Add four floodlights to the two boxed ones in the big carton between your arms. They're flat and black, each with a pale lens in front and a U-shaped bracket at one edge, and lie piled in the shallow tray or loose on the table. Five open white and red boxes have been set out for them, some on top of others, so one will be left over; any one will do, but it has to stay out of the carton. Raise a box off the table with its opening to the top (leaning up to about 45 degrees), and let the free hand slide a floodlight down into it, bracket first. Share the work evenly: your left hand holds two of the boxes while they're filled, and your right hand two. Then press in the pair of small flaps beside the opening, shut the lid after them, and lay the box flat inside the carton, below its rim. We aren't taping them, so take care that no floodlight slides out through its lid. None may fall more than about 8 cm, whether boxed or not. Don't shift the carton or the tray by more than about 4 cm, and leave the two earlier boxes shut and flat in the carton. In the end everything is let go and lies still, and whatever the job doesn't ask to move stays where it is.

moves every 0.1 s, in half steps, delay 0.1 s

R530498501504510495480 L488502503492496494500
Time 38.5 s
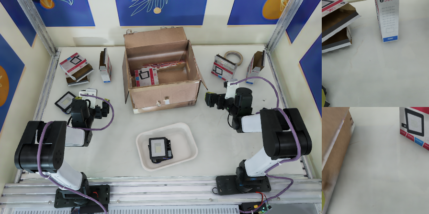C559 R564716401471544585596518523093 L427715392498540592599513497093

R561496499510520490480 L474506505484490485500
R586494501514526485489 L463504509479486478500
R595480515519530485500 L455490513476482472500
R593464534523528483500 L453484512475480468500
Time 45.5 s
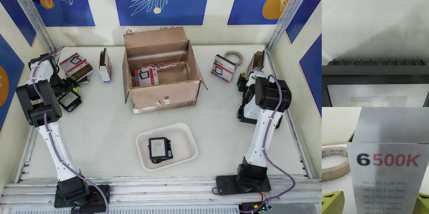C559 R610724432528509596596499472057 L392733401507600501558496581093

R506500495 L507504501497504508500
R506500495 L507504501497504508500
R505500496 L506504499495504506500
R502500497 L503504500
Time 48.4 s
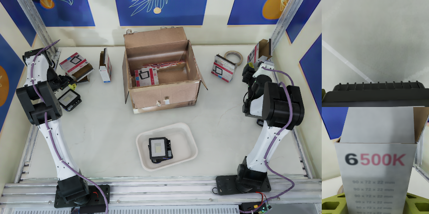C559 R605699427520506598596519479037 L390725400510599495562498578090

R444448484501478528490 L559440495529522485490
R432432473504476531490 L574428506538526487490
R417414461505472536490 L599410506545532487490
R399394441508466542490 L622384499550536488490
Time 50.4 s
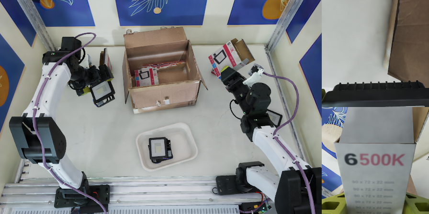C559 R562667394470503595566573518037 L443685389530590533588461527090

R425508424487470513490 L581406494546520483490
R441502436491476511490 L568414497541516483490
R450506441490478510490 L567408499543516483490
R453514440488480506490 L568406500545518482490
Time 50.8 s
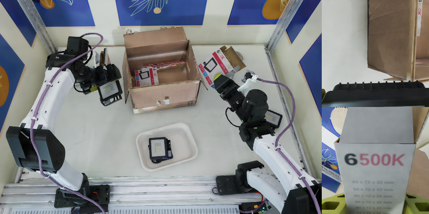C559 R553668386460505591560577522037 L452679386535586539589457516090

R444518431488478506490 L579398496549520480490
R459510442491484505490 L565406498543516480490
R462514445489484504490 L564402499546514480490
R460520441489482501490 L567400499548514481490
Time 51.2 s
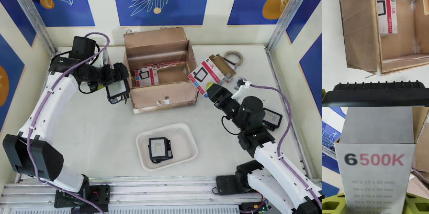C559 R544671377449508586555579525037 L461672384540580544588453505090

R448526430487476500490 L575392498550516481490
R446530425487476497490 L579384496553516478490
R450532431488478496490 L575380498552512475490
R453536433488478493490 L575378498554512473490
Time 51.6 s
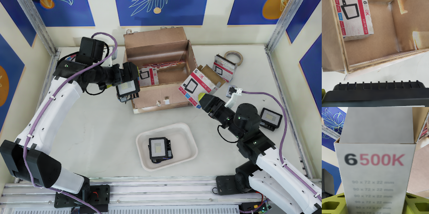C559 R535675367438513578552581528037 L472665381548573549586449493090

R471528452492486494490 L556394500547508476490
R469530455494488488490 L544402502544506476490
R463534453498486483490 L534406501540504475490
R451540446497480478490 L537406498540506475490
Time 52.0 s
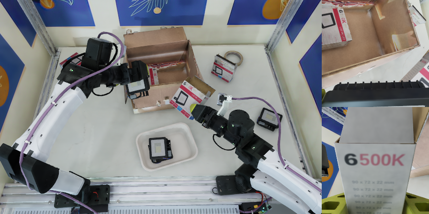C559 R528680359431520570553580529037 L481659380554566553583446484090

R470530464501488483490 L531408499538506477490
R464516472506490482490 L534404496540506475490
R449496471514488485490 L535402494540506475490
R430482463518484486490 L540398491541506473490
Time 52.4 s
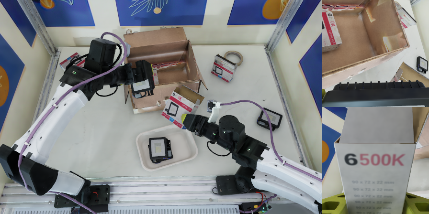C559 R520687352427528562557575533037 L485656379557562554580444480090

R449462478519490495490 L531404493540504475490
R446446488526494500490 L518418494537504475490
R442440490529494502490 L509430492536502477490
R433442486529492502490 L507436491534504476490
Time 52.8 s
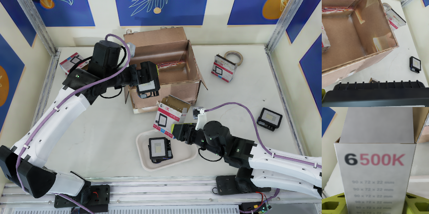C559 R510692346425535557562567541037 L489655377560558555578442475090

R439448488524492501490 L510432490536504477490
R458446495522498504490 L511424496536504477490
R462432503521498506490 L514422495536504477490
R462430506519498505490 L510426497534504479490
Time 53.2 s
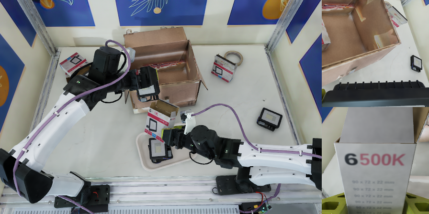C559 R503694344425537555565560547037 L489658375561557555577442475090

R464436507516498502490 L508430496533504477490
R468442503515496504490 L507430498532504479490
R473450499513496503490 L508428499532504479490
R476454499513496500490 L510426497532504479490
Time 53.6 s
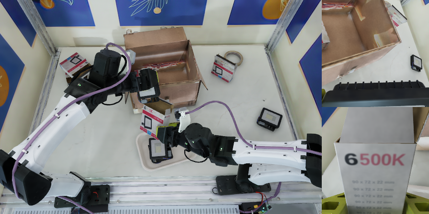C559 R499691345426536556566556550037 L490659375561556555577442474090

R473452499513496500490 L510428497532504479490
R473450499511496499490 L509428495532504479490
R481458498510496500490 L508426496532504479490
R490464497507498501490 L508422499532504479490
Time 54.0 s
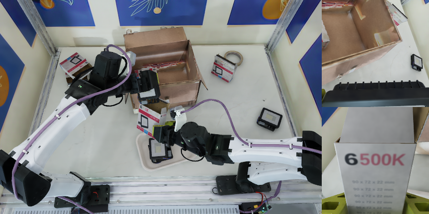C559 R496689346426536556566554553037 L490661374562556555577442474090

R494470495506498502490 L507420501532502479490
R495470496506498502490 L507420501532504479490
R494470495506498502490 L508420499532504479490
R494470495506498502490 L509422502530504481490
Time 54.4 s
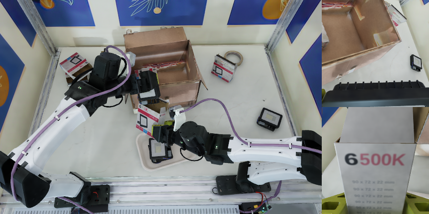C559 R496689346426536556566553553037 L490660374562555556576441473090

R495472496 L511434506525502484490
R498478499 L513454510520502488490
R502486501 L513472510512502491490
R503490500 L508482509508502493490
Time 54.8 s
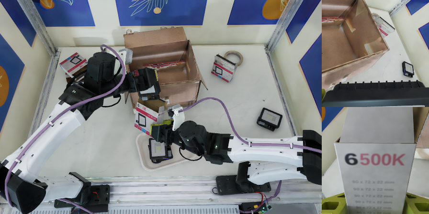C559 R494686345425535557566552555037 L490653373565546560573440467090

R501490498 L505488506505502496490
R500490500 L505494504
R500494500 L502498504
hold
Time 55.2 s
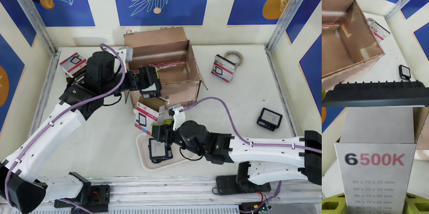C559 R495685345425534557565552555037 L491650374567542561571439464090

L500504503
hold
L500504503
hold
L500504503
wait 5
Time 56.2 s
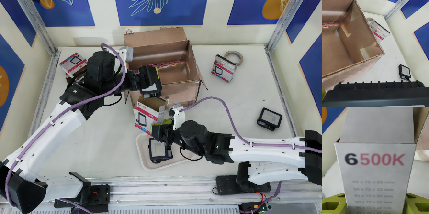C559 R495685345425534557565552555037 L491651374567542561571439464090

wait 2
L489502501504500501490
L481508505509502505490
R498502499518492486490 L483508502508502503490
R500502500535484474490 L487508500506502502490
R500500500551478461490 L494500495
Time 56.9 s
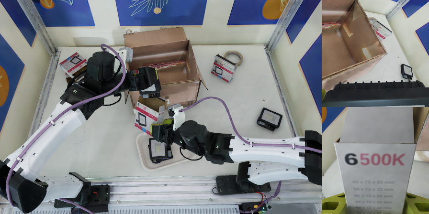C559 R495685345425534557566548558037 L490652375567543561572440464090

R500502500557474456490 L501498493503500500490
R500502500544480466490 L501498493
R498500499527488478490 L498498493
R498500499491502505490 L495498496
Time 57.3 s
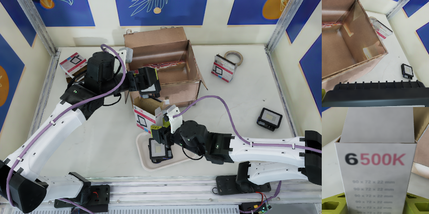C559 R495685345425534557565522573037 L490653375567543561572441464090

R498500499459516529490 L495498496
R498500499459516529490 L491504495504498498490
R498500499470512522490 L488510493
R498500499483506512490 L484518488507500498490
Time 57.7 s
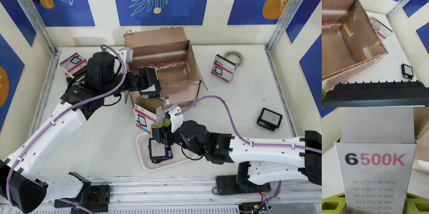C559 R495685345425534557566534567037 L490654375567543561572441464090

R500500500489504507490 L485516483507502498490
R498500499494502505490 L485512483510502497490
L485508486510502497490
L484512488510502497490
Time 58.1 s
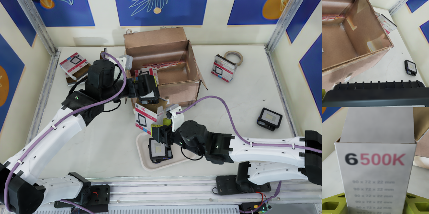C559 R495685345425534557566540564037 L489659372566545560572441464090

L484516488510502497490
L483520487510502497490
L483524487508502499490
L482520491515506509490
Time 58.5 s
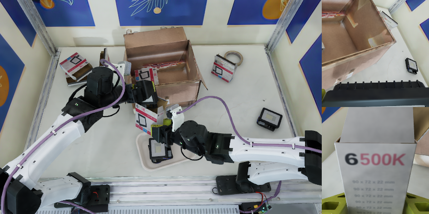C559 R495686345425535556566541563037 L488663370568542560571440462090

L481518495521508519490
R499494502 L489520491526510528490
R499494502 L497522488530510536490
R499494502 L499524484532508540490
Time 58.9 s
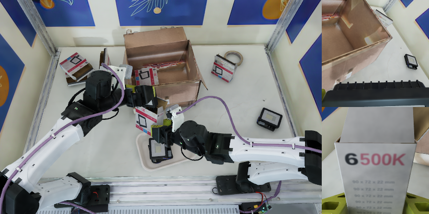C559 R495686345425535556566541563037 L489664368571540558570446453090

R499494502 L497526485531506542490
R499494502 L495524484525504537490
R499496502 L494522482519502530490
L492522481513500525490
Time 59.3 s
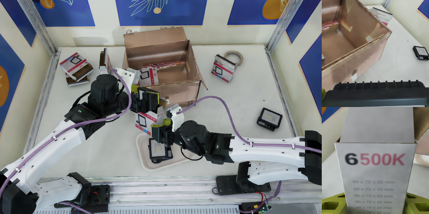C559 R495685345425534556566542563037 L492665366569541560573464441090

L492520481510500520490
R502504501 L489520484505500516490
R503506500 L487512490503498510490
R503506500 L488504496502498504490
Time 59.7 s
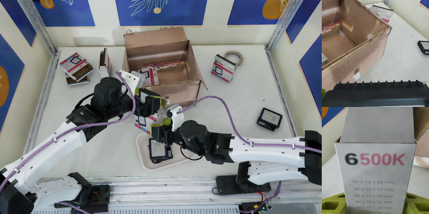C559 R494684345424533557565542563037 L493666364567543561574472439090

R503506500 L488500499502496501490
R503506500 L490500497
R503506500 L490500497
R503506500 L490500497
R503506500 L490500497
R503506500 L490500497
R503506500 L488500499
R503506500 L490500497
R503506500 L491504498
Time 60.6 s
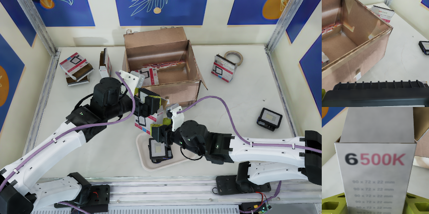C559 R494684345424533557565542563037 L492665364567542561574472439090

R501506498 L494506498
R503506500 L496508499
R503506500 L497506500
R502504501 L497506500
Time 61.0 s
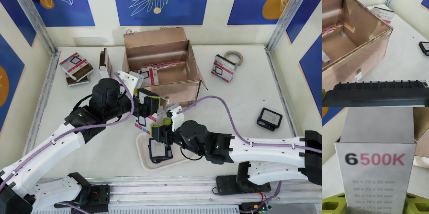C559 R495685345424533556565542563037 L492665364566542562574473439090

R500504500 L498506499
L498506499
L498504499
L497504500
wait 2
L500502500500500500514
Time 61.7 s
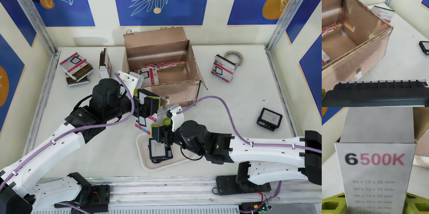C559 R495685345425534556566541563037 L492665364566542562574473439090

hold
hold
hold
R502488507507498498490 L495484504486508505500
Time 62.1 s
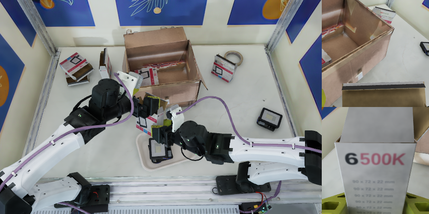C559 R495687345426536556567540563037 L491665364566542563575473439093

R503476512514494498490 L485464509475512509500
R505474514522490492490 L483464499461516511500
R505470514526488490490 L488484480453522512500
R505470509531484483490 L492522455442528513500
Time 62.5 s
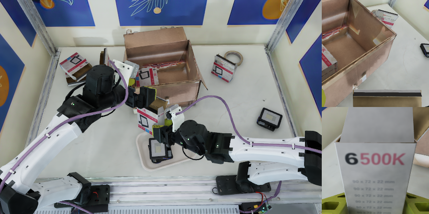C559 R497688347427537557568533565037 L488657367565547560575471441093

R505472509533480480490 L491538447437530512500
R507474511537480475490 L489536446440530509460
R509474512538478474490 L487526445442530506460
R502472507531482483490 L494520452456526501477
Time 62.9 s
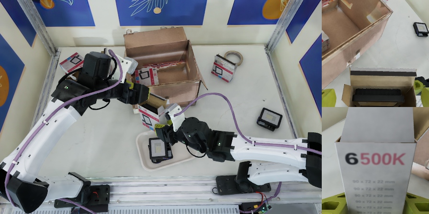C559 R499688349429540558567514573037 L485659364566562541572461442064

R501472508529482485490 L497518455460524499500
R499472507527482485490 L499518456464522497500
R501476508527484485490 L500512464467522497500
R501472508524486488490 L499514472470518497500
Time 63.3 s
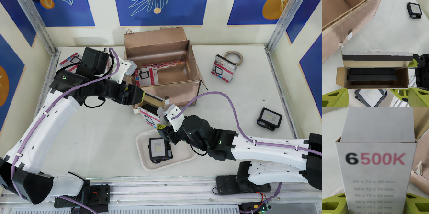C559 R501690350430542559563496578037 L483661359568569526568454443051

R498468509523486493490 L501516473472518496500
R498466509522488494490 L502516474474516498500
R495466506516490499490 L503508480480512497500
R492466501510492503490 L505502484484510495500
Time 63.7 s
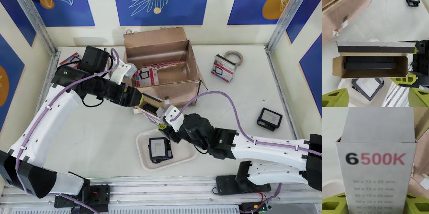C559 R502690352432542560559483579037 L482664357568572517566451443051

R492466501508494506490 L505498486486506495500
R492466501505494509490 L506496489486506495500
R490464500505496509490 L506496489486506495500
R490464500504496511490 L506496489486506495500
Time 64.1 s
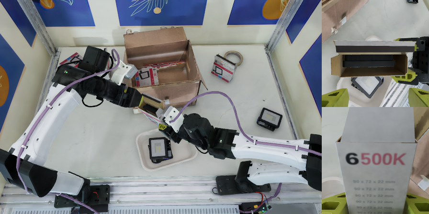C559 R502690352432543559557480580037 L482664357568572514565450443051

R492466501504496511490 L505498491489504494500
R492470501503496510490 L503500492491502495500
R490474503504498508490 L502500494
R492478501502500507490
